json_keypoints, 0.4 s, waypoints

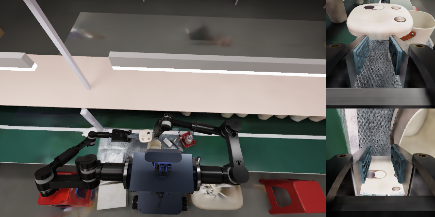R 331 73 198, -4 30 -95, -99 -12 0, 28. L 314 217 178, 11 -91 -40, -99 -12 1, 29. Camera -90 9 1422, 48 0 -88, 3 -100 2
{"right": {"points": [336.1, 37.5, 312.0, 355.4, 76.0, 197.4, 307.4, 70.2, 197.6]}, "left": {"points": [301.0, 326.4, 226.1, 289.8, 214.2, 178.3, 338.2, 220.2, 177.8]}}

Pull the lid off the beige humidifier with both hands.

{"right": {"points": [353.7, 53.3, 311.2, 372.9, 93.3, 197.0, 324.0, 85.8, 196.8]}, "left": {"points": [309.1, 334.8, 237.6, 301.1, 227.1, 179.6, 350.4, 235.0, 179.6]}}
